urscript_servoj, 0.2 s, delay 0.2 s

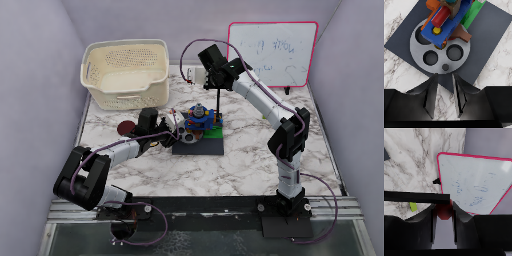R joints 38 117 120 -59 25 -59, 447 -90 237, 64 -4 -77, 77 -2 64, 24. L joints -25 80 31 11 29 19, 286 107 73, 44 -71 -55, -84 -53 2, 27. Camera -168 55 940, 49 -1 -87, -1 -100 1
servoj([0.6634, 2.0472, 2.0900, -1.0337, 0.4393, -1.0225]) # right
rq_move(189) # right
servoj([-0.4351, 1.3951, 0.5451, 0.1859, 0.4981, 0.3379]) # left
rq_move(181) # left

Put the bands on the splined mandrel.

servoj([0.6644, 2.0340, 2.0817, -1.0258, 0.4260, -1.0239]) # right
rq_move(255) # right
rq_move(183) # left
